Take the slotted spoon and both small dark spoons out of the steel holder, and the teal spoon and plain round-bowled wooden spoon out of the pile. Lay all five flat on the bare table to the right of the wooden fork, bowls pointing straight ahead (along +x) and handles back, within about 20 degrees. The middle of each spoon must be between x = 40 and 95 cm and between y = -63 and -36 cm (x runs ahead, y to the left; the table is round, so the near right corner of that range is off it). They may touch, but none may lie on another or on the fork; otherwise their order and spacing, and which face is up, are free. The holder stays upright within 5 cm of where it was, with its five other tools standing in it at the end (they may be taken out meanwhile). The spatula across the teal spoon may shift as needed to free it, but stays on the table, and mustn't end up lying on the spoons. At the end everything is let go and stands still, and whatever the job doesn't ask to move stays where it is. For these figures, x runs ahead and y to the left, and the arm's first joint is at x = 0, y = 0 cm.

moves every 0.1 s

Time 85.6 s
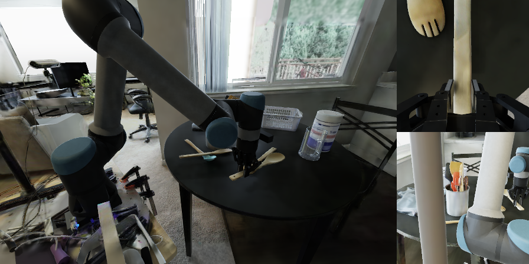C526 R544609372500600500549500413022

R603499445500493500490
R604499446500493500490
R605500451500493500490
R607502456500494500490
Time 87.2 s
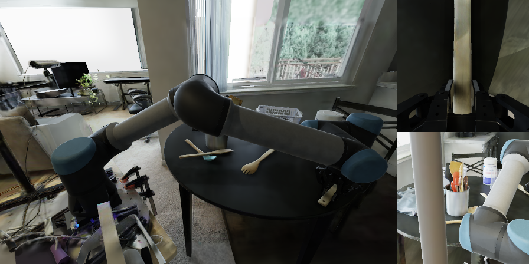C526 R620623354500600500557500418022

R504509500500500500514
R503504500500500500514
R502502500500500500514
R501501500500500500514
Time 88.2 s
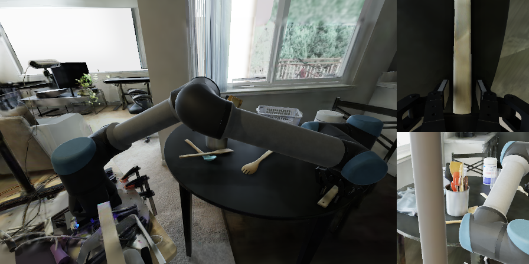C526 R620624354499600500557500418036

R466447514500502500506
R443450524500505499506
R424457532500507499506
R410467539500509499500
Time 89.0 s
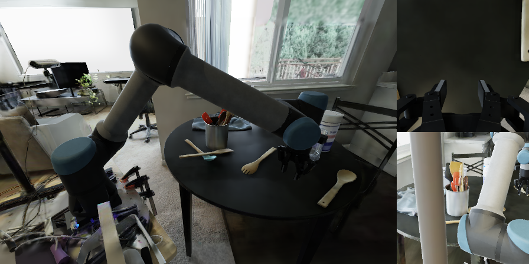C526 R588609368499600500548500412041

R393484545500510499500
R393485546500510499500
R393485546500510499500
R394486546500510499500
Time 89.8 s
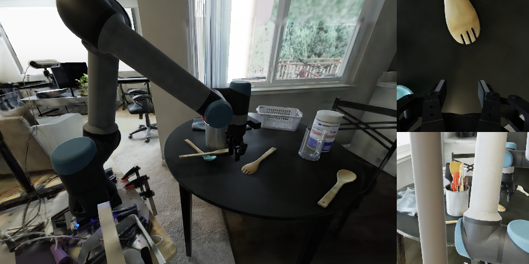C526 R535603392499600500531500405041

R400492557500509499500
R408496564500506499500
R415500569500504500500
R428502566
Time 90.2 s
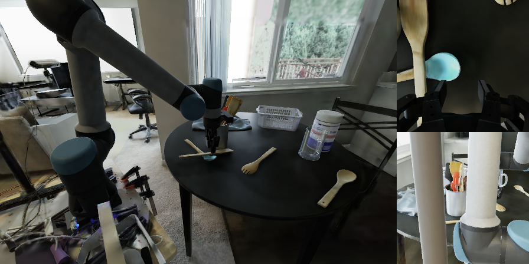C526 R515602406500600500526500403041

R439504563
R453504551
R464503540
R476501527
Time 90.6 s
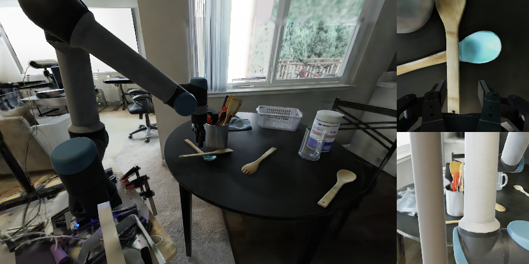C526 R500603421499600499525500403041

R485500516
R492499509
R496499504
R498498502
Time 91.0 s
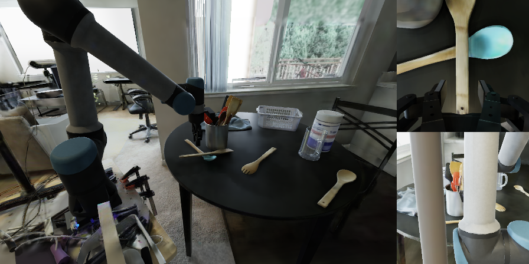C526 R498604424499600499525500403041

R499498501
hold
hold
hold
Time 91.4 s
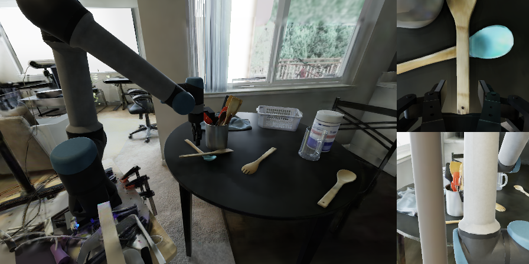C526 R498603424499600500525500403041

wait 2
R500512499
R501524499
R501535499
R501543499
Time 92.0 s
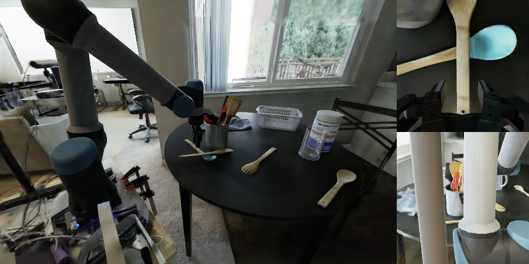C526 R498607424500600500525500403041

R501546499
R500546499
R500542499
R500538499
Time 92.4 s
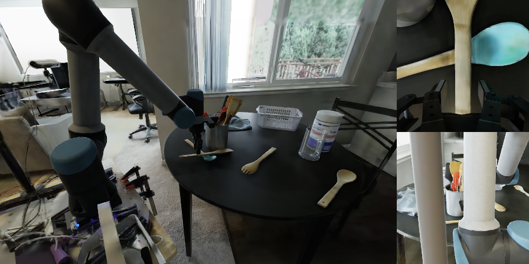C526 R498617424500600500525500403041

R500528499
R500519499
R500512499500501500460
R500507499500501500460
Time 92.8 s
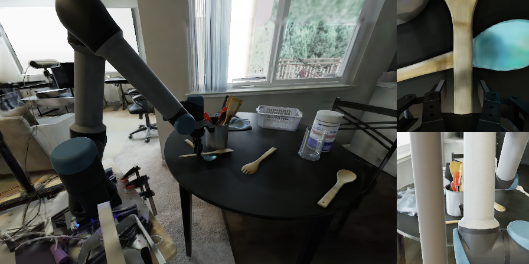C526 R498622424500600500525500403041

R500504499500501500460
R500502499
R500500499500500500472
R499499499500500500476
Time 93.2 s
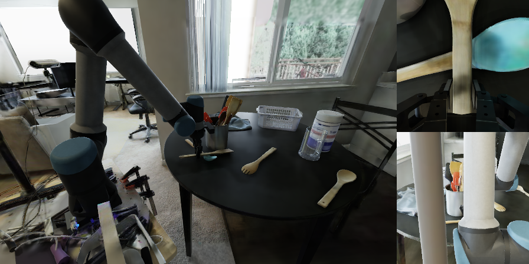C526 R498624424500600500524500403024

R499498500500500500476
R499498500500500500476
hold
hold
hold
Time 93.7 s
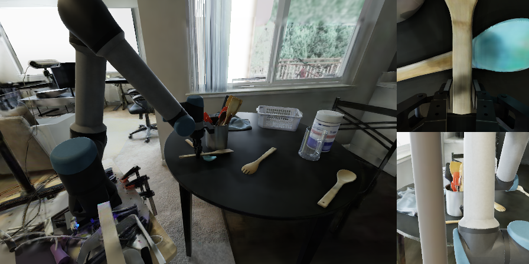C526 R498623424500600500524500403024

R500487499
R500476498500501500490
R510466484500496501490
R520459471499491502490
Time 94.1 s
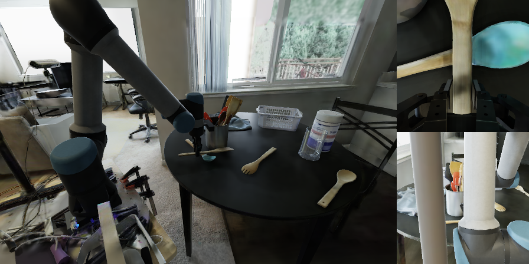C526 R498619422499600500525500403024

R535466451499482503490
R546475436498474504490
R550485431498471504490
R551493430498470504490
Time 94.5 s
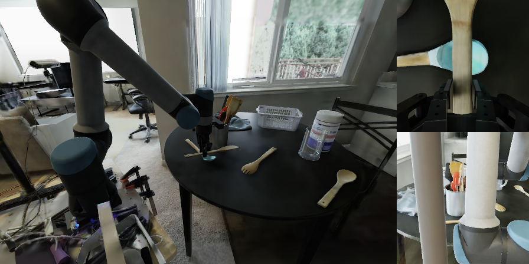C526 R507612409496600498542500409024

R543504441498474503490
R535515452499479503490
R524527467499486502490
R516537479499492501490
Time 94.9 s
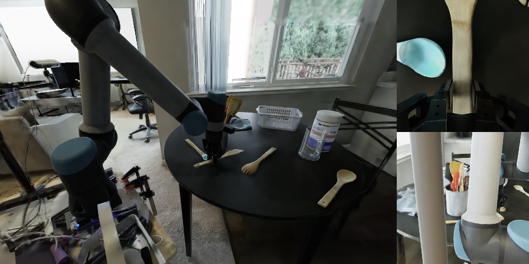C526 R515615397494600496558500418024

R510538488499496500490
R506537494
R503528496
R502519498
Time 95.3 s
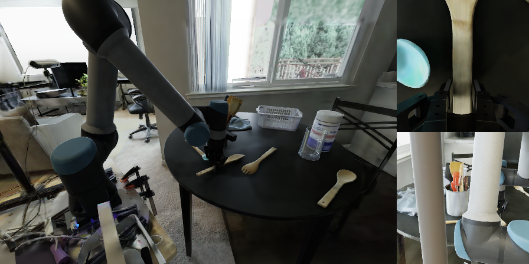C526 R517623395495600496560500420024

R501512498500500500514
R501507499500500501512
R501505499500500501512
R500504499500500501512
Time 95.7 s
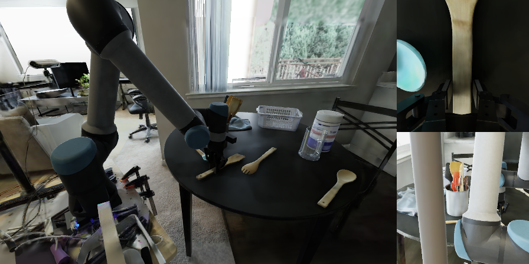C526 R517624395494600496560500420032

R501503499500500500508
hold
hold
hold
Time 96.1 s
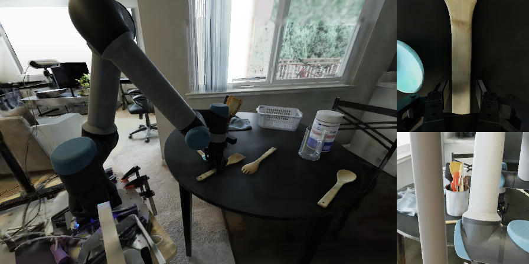C526 R517625395494600496560500420036

hold
R499486500
R499474500
R492455506500504499506
R487439512500508498506
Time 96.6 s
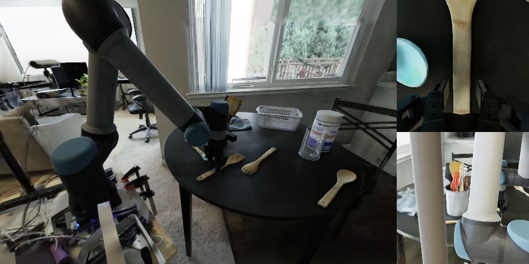C526 R517620395494600496559500419036

R471442532499524495506
R456449550498539491506
R444461567498552488500
R436470579497561486500
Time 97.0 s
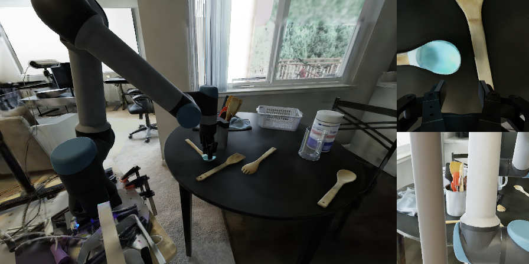C526 R510609403498600495541497409042

R436479587497566485500
R438484593497569484500
R444489599497572483500
R449493606497575483500
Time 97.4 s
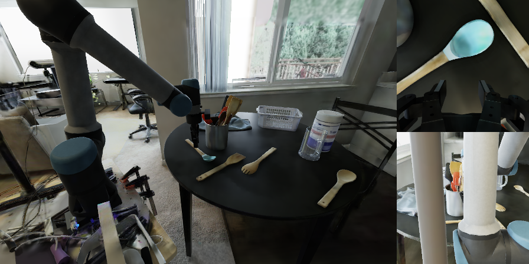C526 R496605424506599491487492401042

R456497607498573482500
R461500607498572483500
R466502600498566484500
R471503592498560485500
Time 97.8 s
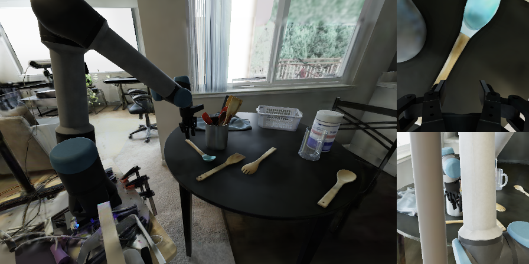C526 R489604444511598485442494419042

R476503576498550488500
R481503560498539490500
R487502540499526493500
R492501523499515496500
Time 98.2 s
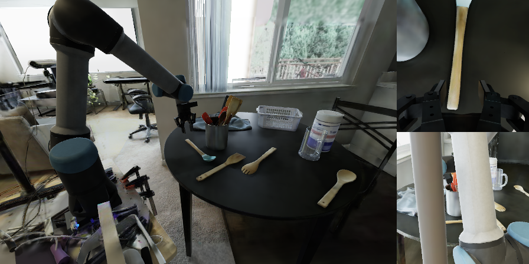C526 R485605458513597479418499442042

R495500512500508498500
R497499506500503499500
R498499503
R499499502
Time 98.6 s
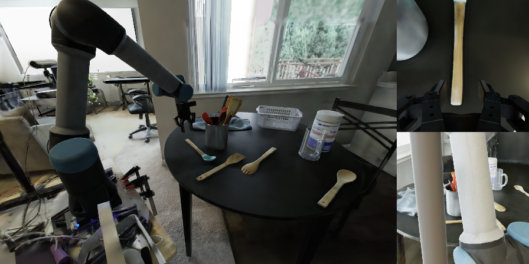C526 R484605461513597478415500448042

hold
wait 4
R504511498500501500500
R508522497
R512533496500502500500
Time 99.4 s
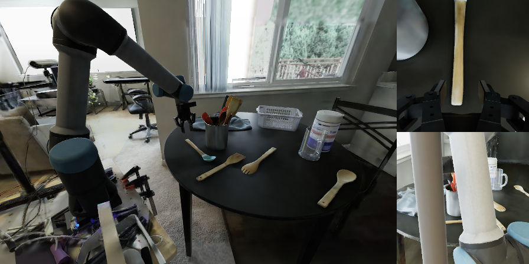C526 R484607461514597478415500448042

R514541494
R513543493
R511544492
R508540491
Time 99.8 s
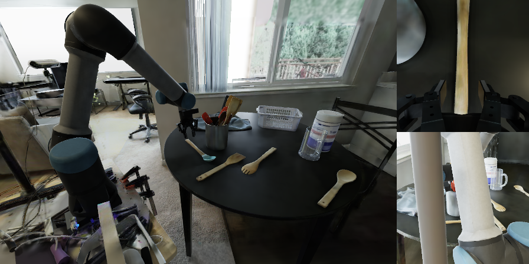C526 R487616460513597478414500449042

R506536491
R504526493
R503517495
R502510496500501500460
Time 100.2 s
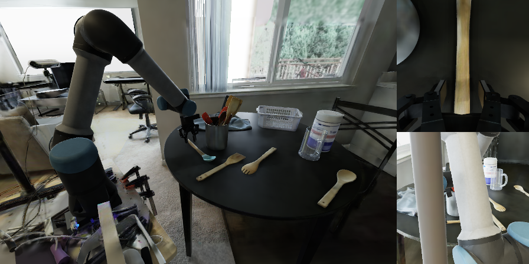C526 R488623459513597478414500449042

R501505497500501500460
R500503498500501500460
hold
R500499500500500500472
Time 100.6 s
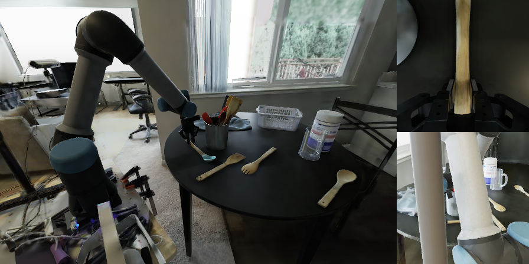C526 R489625458513597478414500449019

R500499500500500500481
R500499500500500500481
R498489494500500500481
R496480489
R496463474
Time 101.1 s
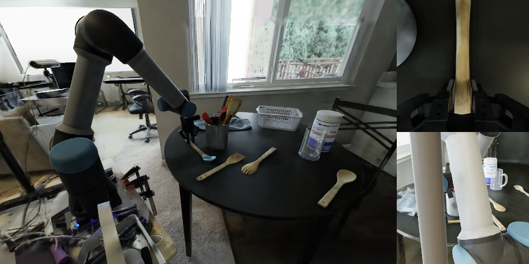C526 R488623457513597478414500450019

R497448461
R506448441500495500490
R515453425500491500490
R525463413500487500490
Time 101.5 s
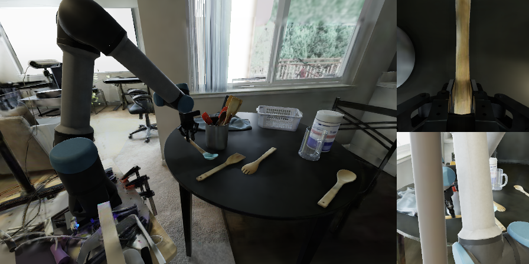C526 R489614447513597478415500448019

R533472406500485500490
R542479405500483500490
R548483407500481500490
R558487412500474499490
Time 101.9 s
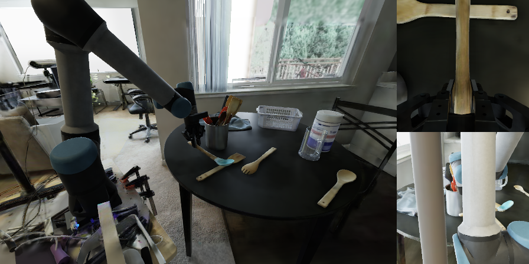C526 R499608421516597480423499436019

R565490417500468499490
R574493423500462499490
R580495428500459499490
R585497432500457499490
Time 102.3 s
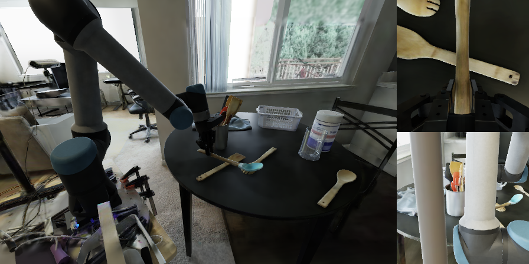C526 R513607404520597485441499419019

R588499435500457499490
R590500436500457499490
R591500437500456499490
R592500437501456499490
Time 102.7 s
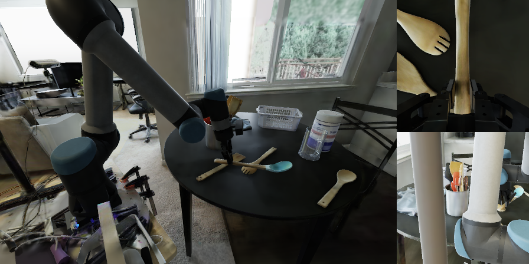C526 R537607387525597494478499402019

R592500438501456499490
R592500438501456499490
R592501438500456500490
R591501438500457500490
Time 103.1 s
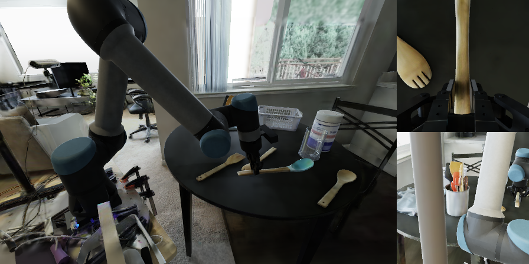C526 R556608373525597503510500401019

R589501439500457500490
R583502444500460500490
R576502449501462499490
R564506459501468499490
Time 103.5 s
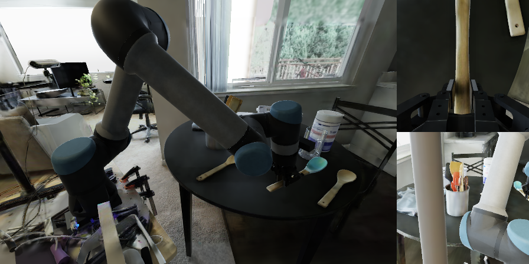C526 R577609359522597511544500410019

R555509467501474499490
R545516477501482500490
R539522485500489500490
R533528492500494500490
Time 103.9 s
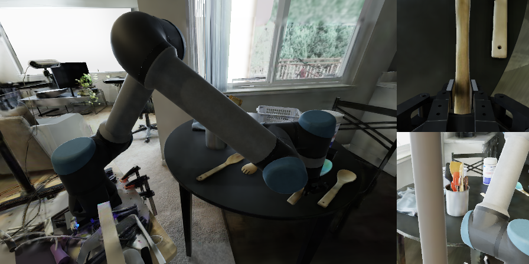C526 R590614350520597516561500421019

R528533498500497500490
R523531501
R519528503
R514519504
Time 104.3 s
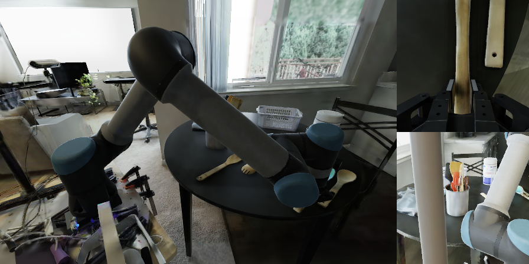C526 R595621349520597516562500422019

R510511504
R506504504500499499517
R504500503500499499517
R502499503500499500517
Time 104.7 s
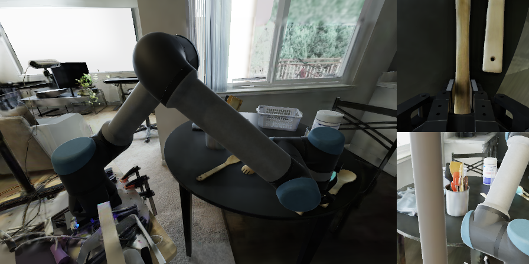C526 R598624349520597516563500422022

R501499504501499500517
R501499504501500500511
R501498503
R501498503
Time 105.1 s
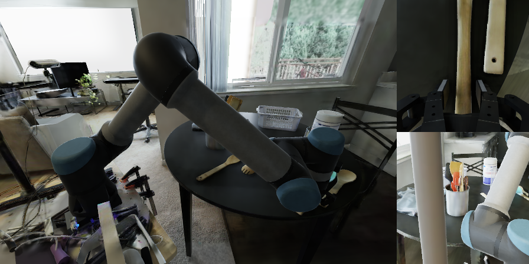C526 R598624350520597516563500422036

R501498502
R500498501
hold
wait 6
R499488498
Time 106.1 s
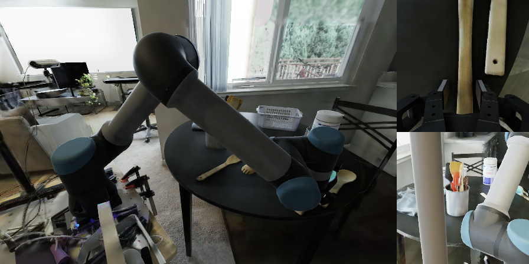C526 R598624351520597517563500422036

R498478497
R490458500500500500489
R483442503501500499489
R467439520504501498489
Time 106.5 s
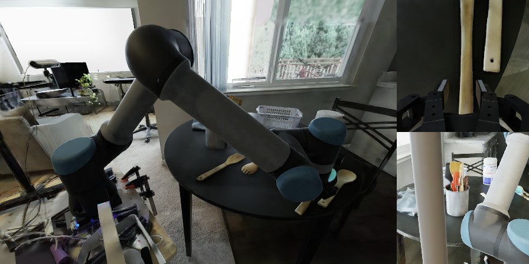C526 R596615351520596517563500422031

R454440537506502496490
R443446551509503494500
R436450562510504493500
R432453567511504493500
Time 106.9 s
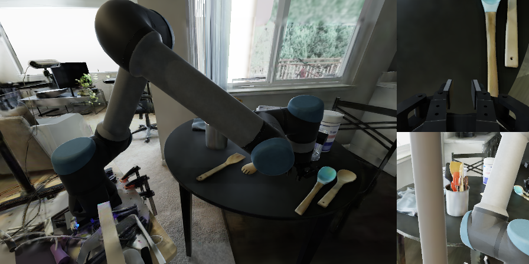C526 R584602361525594522561503421025

R430455570511504493500
R430456571512504493500
R429456572512504492500
R429456572512504492500
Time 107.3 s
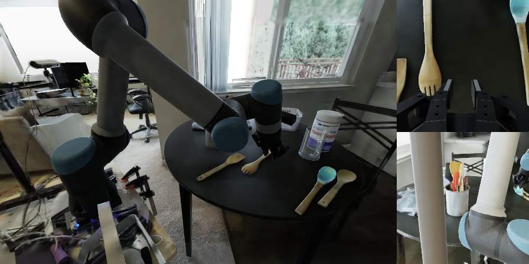C526 R567591378532590530558506419025

R429456572512503492500
R429456573511503492500
R430457573511503492500
R432459575512504492500
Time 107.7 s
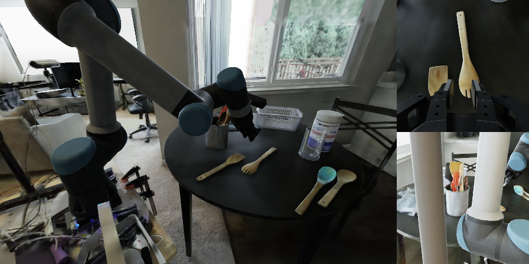C526 R552581394538585536557510418025

R433461578513504492500
R437466583512504493500
R441471587511504493500
R449479590510503494500
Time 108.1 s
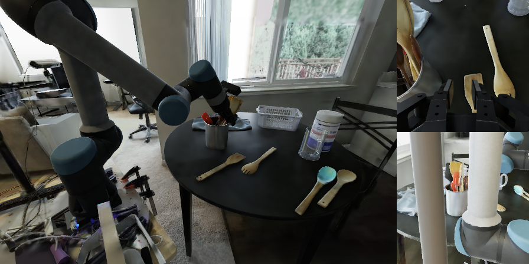C526 R535571415545578543554515417025

R456486591509503494500
R465492583508502495500
R471496575507502496500
R479499560505502497500
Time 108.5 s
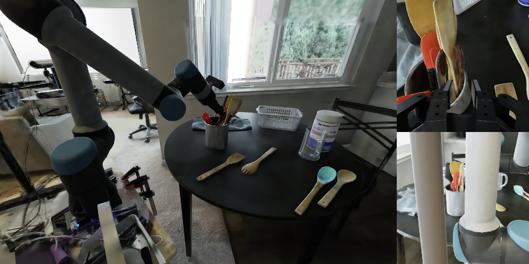C526 R526568436550572548553518417025

R484501547504501498500
R490501531
R495501519
R498502510
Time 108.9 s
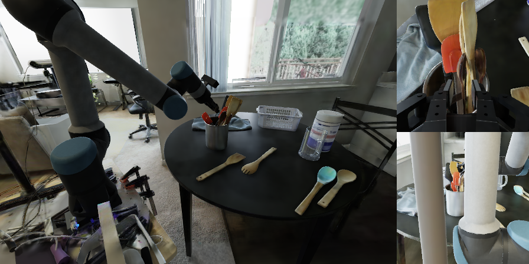C526 R523568444551570549553519417025

R500502505
R501502503
R501502502
hold
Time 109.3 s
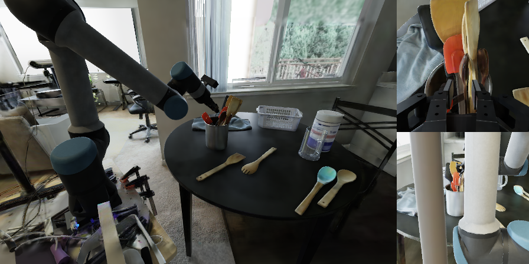C526 R523568446551570549553519417025

hold
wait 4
R506506503501496500500
R511512508503492501500
R516520513504487502500
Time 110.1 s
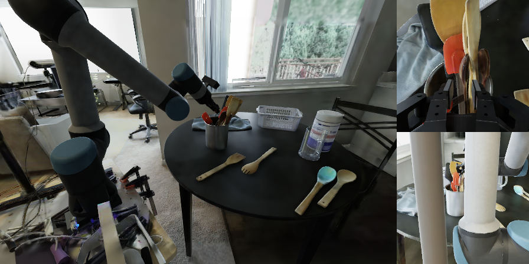C526 R524570446550570551555520419025

R520524517506483502500
R520526519505486502500
R520527520503490501500
R517524519502494500500
